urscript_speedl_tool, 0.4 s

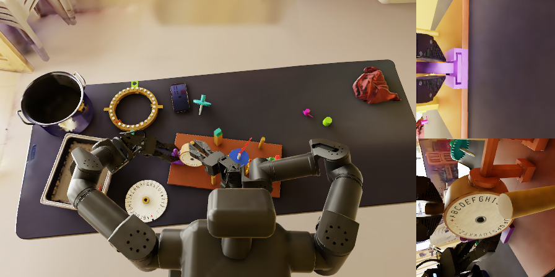R -82 1191 472, -59 43 68, -80 -18 -58, 18. L -160 1306 468, 83 55 -10, 12 0 99, 22. Camera 1351, -2 92 39, 100 2 0

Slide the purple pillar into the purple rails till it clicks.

speedl(in_tool([0.000, 0.000, 0.000, 0.00, 0.00, 0.00]), a=5) # right
rq_move(255) # right
speedl(in_tool([-0.001, -0.001, 0.000, 0.00, 0.01, 0.01]), a=5) # left
rq_move(255) # left
